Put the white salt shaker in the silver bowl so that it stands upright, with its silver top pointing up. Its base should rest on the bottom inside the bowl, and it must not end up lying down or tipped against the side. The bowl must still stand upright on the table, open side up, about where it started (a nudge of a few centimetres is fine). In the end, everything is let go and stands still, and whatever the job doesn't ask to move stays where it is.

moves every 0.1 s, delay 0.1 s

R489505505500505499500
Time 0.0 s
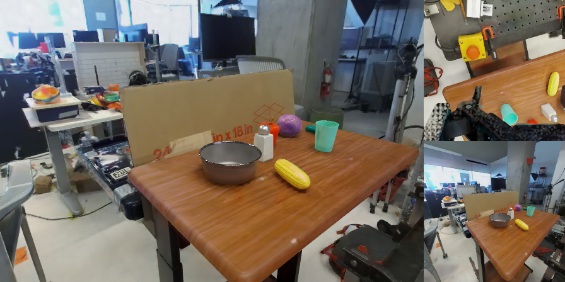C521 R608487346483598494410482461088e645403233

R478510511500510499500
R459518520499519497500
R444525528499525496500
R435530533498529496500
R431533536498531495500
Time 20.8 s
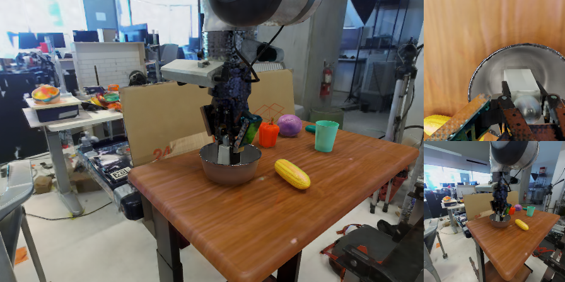C521 R511553363500600500440500580031e584419300

R500499500500500500517
R500499499500500500507
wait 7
R501491500
R500483500
R501468500500501500533
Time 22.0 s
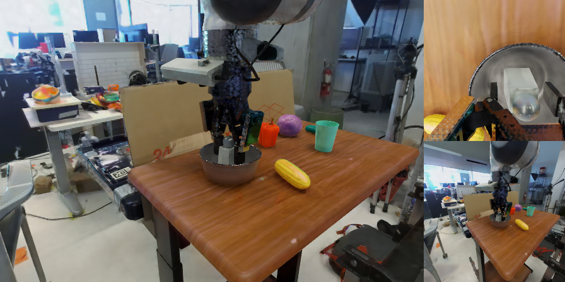C521 R511552363500600500440500580056e585418300

R502456499499501500533
R504448497499501499531
R505444496498500499521
R505449495498500499511
R504456494
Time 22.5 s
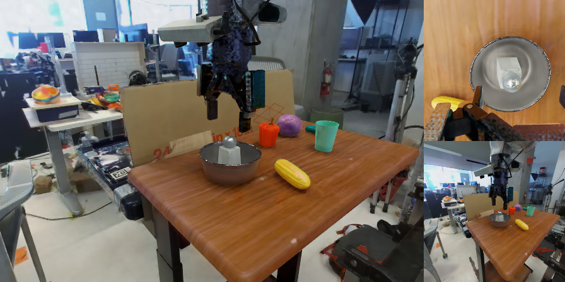C521 R511537364498600502440497580087e589413295

R503473494497500499500
R502487495497500498500
R501498495497500498500
R501502496497500499500
R500503497497500499500
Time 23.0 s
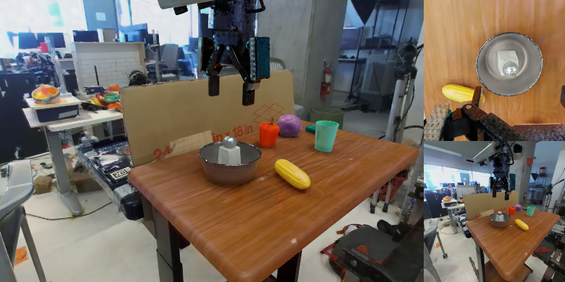C521 R511527364499600502440497580088e593409292

R500502497497500499500
R499502498
R498501499
R497501501
R496500502
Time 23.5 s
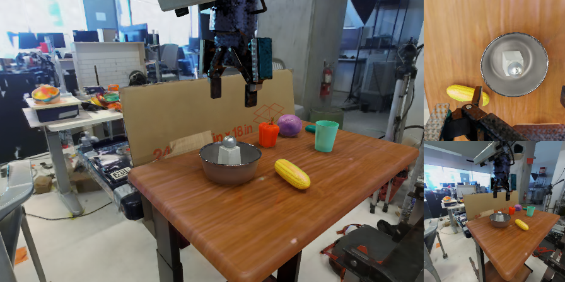C521 R512528362500600500440500580088e593409292

R496500503
R497501503
R498502502
R499502501
hold
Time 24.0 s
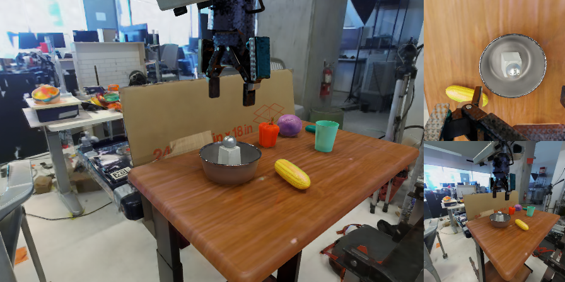C521 R512528363500600500440500580088e592410292

hold
hold
hold
hold
hold
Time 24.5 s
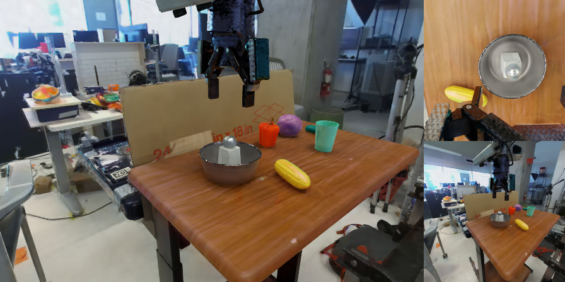C521 R511528363500600500440500580088e592410292

hold
hold
hold
hold
hold
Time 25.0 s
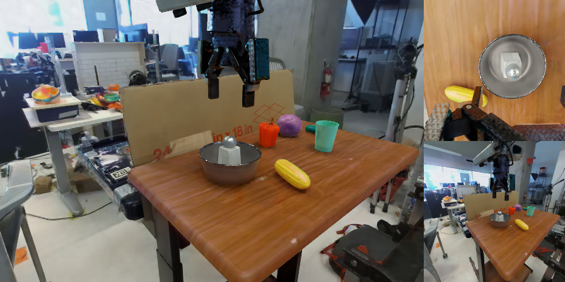C521 R511528363500600500440500580088e592410292

hold
hold
hold
